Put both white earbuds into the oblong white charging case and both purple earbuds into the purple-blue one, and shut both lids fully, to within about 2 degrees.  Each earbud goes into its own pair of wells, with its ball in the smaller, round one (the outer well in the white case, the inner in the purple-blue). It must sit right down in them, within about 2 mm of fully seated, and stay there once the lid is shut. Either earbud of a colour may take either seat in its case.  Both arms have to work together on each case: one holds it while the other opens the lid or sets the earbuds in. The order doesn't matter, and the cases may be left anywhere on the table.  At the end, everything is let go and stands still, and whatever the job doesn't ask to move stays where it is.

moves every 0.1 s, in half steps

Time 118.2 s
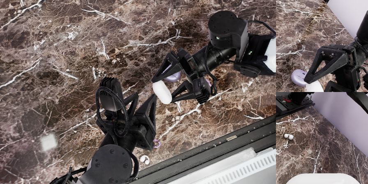C579 R513649281418518446449436557068 L504628273540539583585451482040

R547392538529514563500 L545488512497458546500
R547396538527514561500 L546488510497460546500
R543400537525514557500 L543490506496462543500
R534418529519514544500 L522496504497468533500
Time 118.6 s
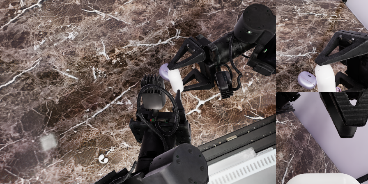C579 R519638285413503450469420551068 L516626275520546586595469495040

R526438521513512533500 L514498501497472529500
R519454516506512522500 L509500499498476527500
R517466517502512516500 L520492499499478525500
R514472519500512511500 L520494497499482519500
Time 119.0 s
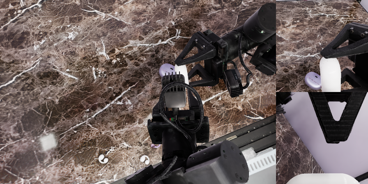C579 R521634286413497451476415547068 L520625275507549587598480504040

R512478518499512508500 L514498497500484517500
R509482516498512506500 L508500497500486515500
R507486516499512504500 L509498499501488513500
R507486516499512504500 L513494499501492507500
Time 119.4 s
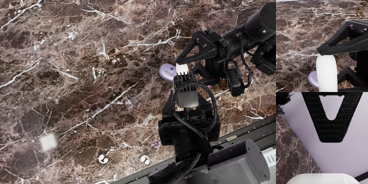C579 R521633286413496450477415547068 L522625275500551586599486509040

R507486516499512504500 L515494500502496501500
R507486516499512504500 L514492501503498497500
R507486516499512504500 L514492501
R506486517499514504500 L514492501
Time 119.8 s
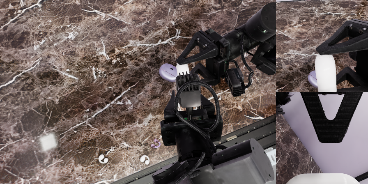C579 R522633286413496451477415547068 L522625275499551586599486509040

R505488515499512504500 L514492501
R501490513499510504500 L514492501
R498496510499508502500 L514492501
R497498507 L510494502
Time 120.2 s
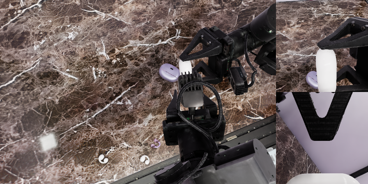C579 R522632288411494454480415549068 L524624275500550586598485509040

R499500504 L506496502
hold
hold
hold
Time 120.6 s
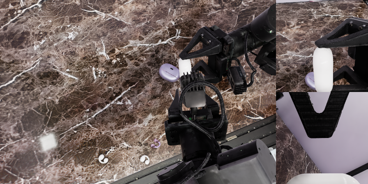C579 R522631288411494455481415549068 L524624275499550587598485510040

hold
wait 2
L503502508
L507504516501502496500
L506510528
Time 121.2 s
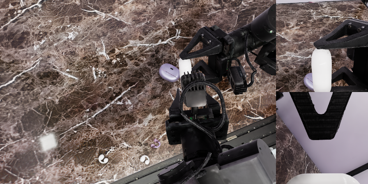C579 R522631288411494455481415549068 L525624276500549587598483509040

L503516536501500496500
L499522534
L495530535
L493534529495502507500
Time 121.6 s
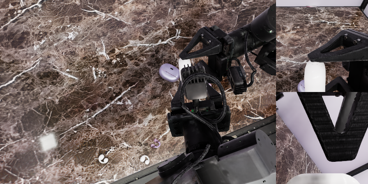C579 R522632288411494455481415549068 L526623280500546589597479511040

L492534525494504509500
L492538520493504508500
L493540519492506510500
L493540517490506509500
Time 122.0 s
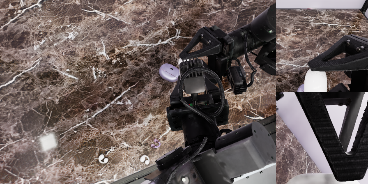C579 R522632288411494455481415549068 L525624283499545589597479511040

L493540512490506509500
L490538509490504509500
L491534505490504509500
L492534503492506510500
L491534505492506510500
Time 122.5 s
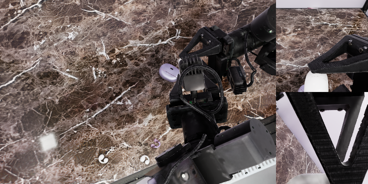C579 R522632288411494455481415549068 L525625283499546589597480511040

L492532503490506509500
L491530505491504507495
L492524503493504506495
L496520500493504506491
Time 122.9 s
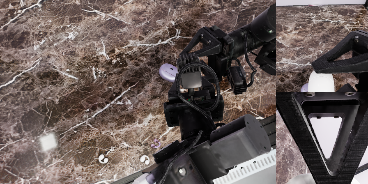C579 R522632288411494455481415549068 L524628284499548588598483511035

L499514497496504505491
L503500499498502499491
L500496500500500500491
L498496499500498500491
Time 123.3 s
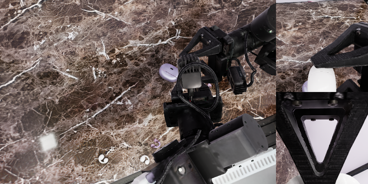C579 R522632288411494455481415549068 L524629284500549587598484509023

L498496499500498500491
L498496499500498500491
L498496499500498500495
L497496501500498500495
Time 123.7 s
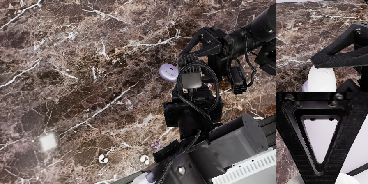C579 R522632288411494455481415549068 L524629284500549587598484509022

L497496501502498501495
L498496499502498501506
L498496499
L498496499
L498496499
L497496501
L498496499
L497496501
hold
L497496501
L497496501
L497496501
L497496501
L507494503503506493500
L516490502505514487500
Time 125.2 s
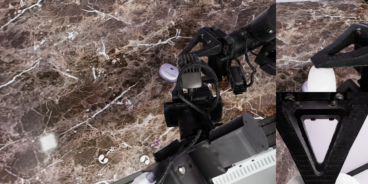C579 R522632288411494455481415549068 L524629284500549587598484509022

L514488501508526480500
L513484499511538472500
L510480496511548468500
R497496501 L511476494513554467500
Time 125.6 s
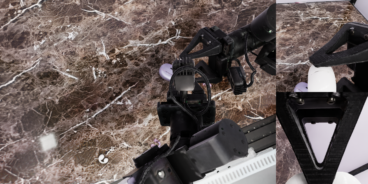C579 R522632288411495455480415549068 L524630283514545588597476496022

R497494501 L511474494513558467500
R497494501 L512474492515558467500
R499494502 L510476491515560467500
R497494501 L511474489517560468500
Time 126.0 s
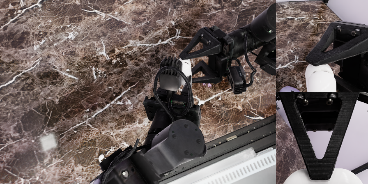C579 R522632288411495456480415550068 L523630283536540585591466477022

R497494501 L510476487518562466500
R499494502 L511476483518562466500
R500494500 L510476480518562466500
R500496500 L508476480520562467500
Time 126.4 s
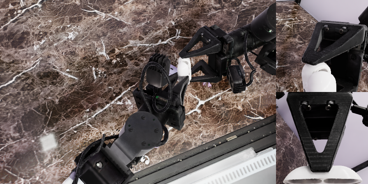C579 R522632289410495457481416550068 L522629283561529574577456454022

R499496497 L507476477520564467500
R500494496 L506476474520564467500
R500496496 L505478472522564468500
R500500496 L504482474522562468500
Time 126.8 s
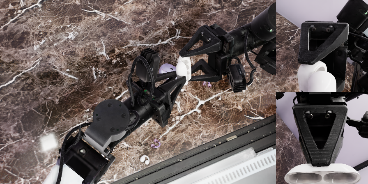C579 R522632290410494457481416550068 L521629283579517559559450436022

R500502496 L502484473522562468500
R500502496 L502484473522562468500
R500502494 L500486472521562470500
R499502491 L497486469521560470500
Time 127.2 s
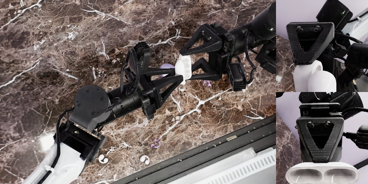C579 R522632290410494458482415550068 L520629284591503540536448422022

R500502489 L497486469520556471500
R499502491 L497488469519554473500
R499500493 L496488473514544480500
R499500493 L496488477512534486500
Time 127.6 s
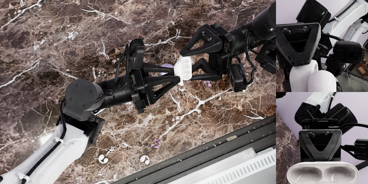C579 R522632290410494457482415549068 L519629284597490522514449415022

R498500495 L495492481507520492519
R499502497 L493498486503512497519
R499504502 L483500484503510499514
R500508511495504496500 L473500483504510500500
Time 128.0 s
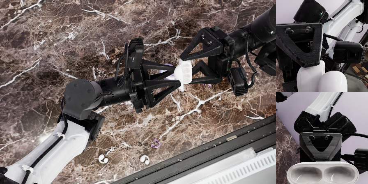C579 R522631288411493455482414547068 L519630283597488519511448415040

R500508511495504496500 L467500480504510500500
R500508511495502496500 L468502478506510500500
R500508511496502494500 L469502475504508500500
R500508511496502494500 L474502468506510500500
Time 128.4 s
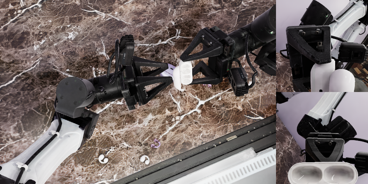C579 R522631287412493454482414547068 L515630286597488522512447416040

R497508512495504496500 L476500462507514499500
R498506510497504497500 L479494461509514499500
R498504510497504497500 L485492462509514499500
R499502508 L490496461508514501500
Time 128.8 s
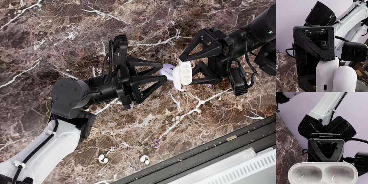C579 R522632287412494454480415548068 L512631286596488524514446417040

R500502506 L495494459508516501500
L494492461511516500500
L494492461511516500500
L496492462511516500500
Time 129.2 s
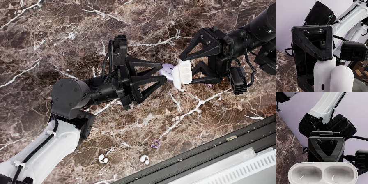C579 R522632288411495454480415549068 L512631286596488524514446417040

L496492462509516499500
L497492460508516501500
L495494464508514501500
L497492469508512501500
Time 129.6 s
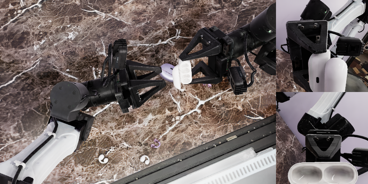C579 R522632288411495454480415549068 L511632284597488520511447416040

L498486478509510499500
L501484487507506499500
L500490494
hold
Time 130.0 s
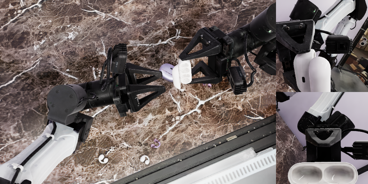C579 R522632288411495454480415549068 L511630281598487516507450414040

hold
L500502504
L500504504
L500504504
L500502504
L500502504
L500502504
L500502504
L500504504
R495516496495498491500 L492496488500500500500
R490534492490496481500 L483488472504504500500
R482548486485494473500 L466482450502504501500
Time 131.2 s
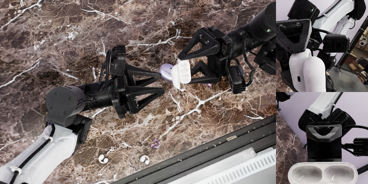C579 R522633288411497455477417551068 L510630279598487516507450414040

R476558480483492467500 L452476431
R475558477485492468500 L454476432
R471564469484490465500 L453476429502506501500
R468570466484490465500 L453480429502506501500
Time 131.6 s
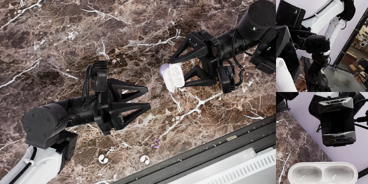C579 R518638287412504453466424556068 L502625270598487517508450414040

R472564467485490468500 L457488435
R469574464483490463500 L465488443499506502500
R468580461480488458500 L474492453499506502500
R466588456476486452500 L485502468499506502500
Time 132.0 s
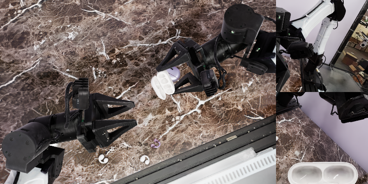C579 R513645284415514450454435560068 L496621263597486517508451413040

R465598452474484447500 L492508482497504503500
R471600449472484446500 L499512491497506503500
R471598448472484446500 L500512494497504503500
R474594447472486446500 L500512494497504503500
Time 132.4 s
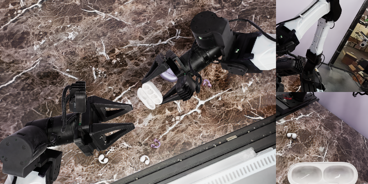C579 R506656279422526443438453563068 L496621262598486517508451413040

R474590447472486446500 L500512494
R476588447470484447500 L500512494
R476588447470484447500 L500510496
R478588446468484446500 L501506498
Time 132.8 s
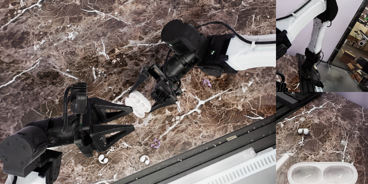C579 R499666276431536437428474565068 L496622261598487516507450414040

R484584442470484447500
R497562447473486459500
R500556451477486467500
R503550456480486475500
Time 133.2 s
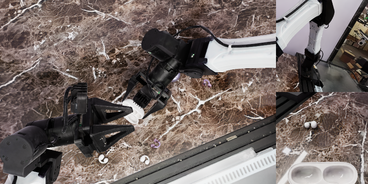C579 R495675272439542433424492564068 L496622261598487516507450414040

R497546460482486480500
R500544461484486485500
R508538464487488490500
R509532467487488495500
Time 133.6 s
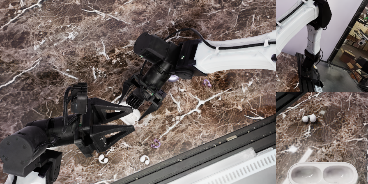C579 R493680271442544431423498564068 L496622261598487516507450414040

R508528469488488497500
R506520470489488500500
R506518470490488503500
R506516470490488504500
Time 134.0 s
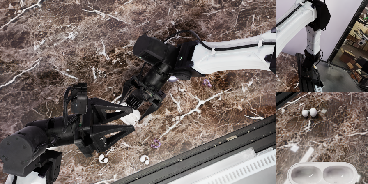C579 R493683271442544431423499564068 L496622261598487516507450414040

R506514470490488504500
R508514469488488502500
R513512468490488498500
R513508468490488498500
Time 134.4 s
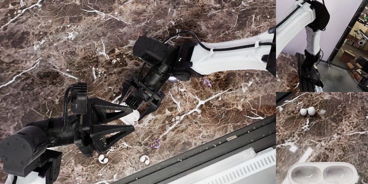C579 R492684271442544431423498564068 L496622261598487516507450414040

R513508468489488500500
R513508468489488500500
R512506470490490498500
R512504477492492499500
R507500488494494500500
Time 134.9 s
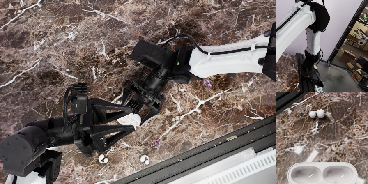C579 R493685268445541427420501560068 L496622261598487516507450414040

R506500496
R504502501
R501504503
R500502504
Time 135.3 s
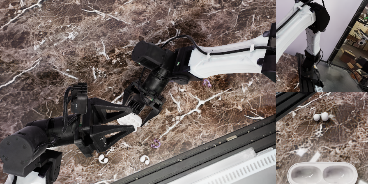C579 R494684267446540426419502559068 L496622261598487516507450414040

R500502504
R500502504
R500502504
R500502504
R500502504
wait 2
R503504499
R503506497499498497500
R502510501501500496500
R499514504503502497500
R496512505507502499500
R493510506508502501500
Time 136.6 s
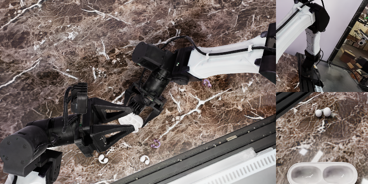C579 R495686266448541425419505559068 L496623261598487516507450414040

R493510508510502502500
R492510510511504500500
R492508510508504501500
R491504507508504501500
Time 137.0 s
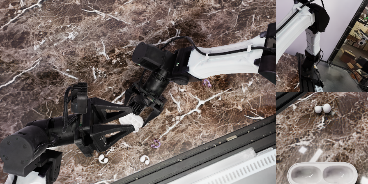C579 R495687267448542426420504559068 L496623261598487516507450414040

R491502507507502503500
R491502507507502503500
R491502505506502502500
R493502506506502502500
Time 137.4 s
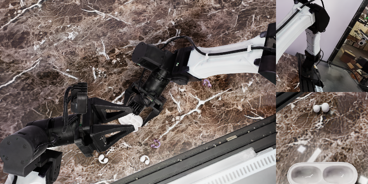C579 R495688267447543427420503560068 L496623261598487516507450414040

R494502504
R497502503
hold
hold
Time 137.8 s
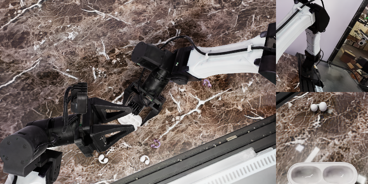C579 R494688268446544428420502560068 L496623261598487516507450414040

hold
hold
R503500497498498499515
R505500493494498498515
R504500495496498499511
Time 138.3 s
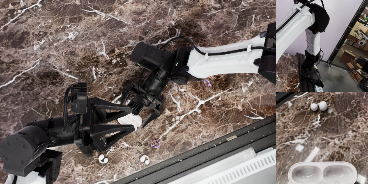C579 R494688268447544428420502560082 L496623261598487516507450414040

R503500497
hold
R501498498
R503496497
R503496497
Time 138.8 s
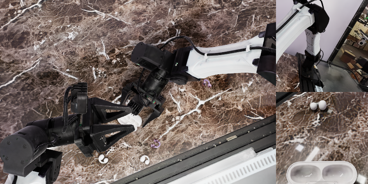C579 R494688268447544428420502560082 L496623261598487516507450414040

R503496497
R503496497
R503496497
R503496497
R503496497
R503496497
R503498497
R503496499
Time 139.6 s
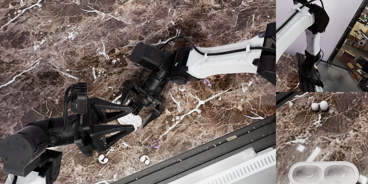C579 R494688267447543427420503560082 L496623261598487516507450414040

hold
hold
hold
hold
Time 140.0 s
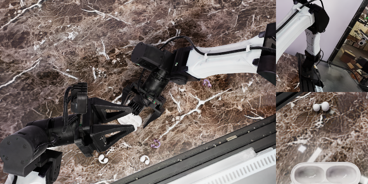C579 R495688267448543426420504559082 L496623261598487516507450414040

hold
R509498504499500497500 L494498489497502501500
R519496507498498495500 L486496477
R528476522499498493500 L470484458
R535458538 L456472437
R528442533507502488500 L457468435
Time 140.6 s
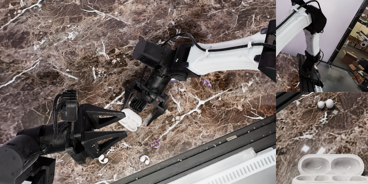C579 R498688269450543425419507558082 L491620257597486518509452413040

R518426520515502484500 L465476441499506502500
R490418483526498483495 L483496463493508501500
R468420457535498482495 L492508477490506503500
R469442449533498481491 L498508484493506501500
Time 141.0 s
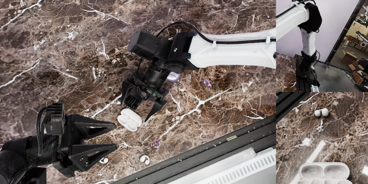C579 R495677269454552428418507558077 L488617253597486518509452413040

R470470436535498477491 L498506488495506502500
R469490442536502474491 L498506488495506502500
R467498459536506475491 L498504488497504503500
R467520459532504478491 L498504488
